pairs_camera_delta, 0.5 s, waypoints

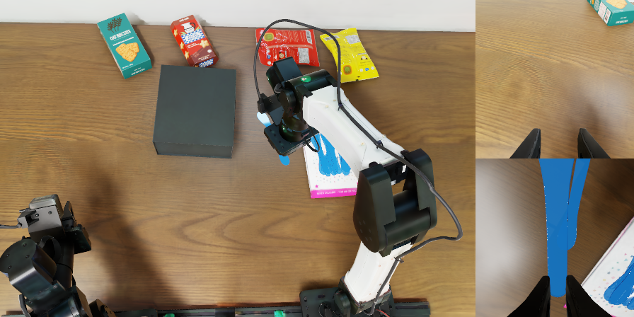R 108 -27 908, -5 35 93, 84 -48 23, 11. L -340 98 775, -23 -66 72, 97 -20 13, 25. Camera 924, 7 -34 -94

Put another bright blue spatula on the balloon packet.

R: position x=+111 y=+26 z=+5 rotation rx=-1.0 ry=+3.6 rz=+9.8 grip=-11 | L: position x=+0 y=+0 z=+0 rotation rx=+0.0 ry=+0.1 rz=+0.0 grip=+1
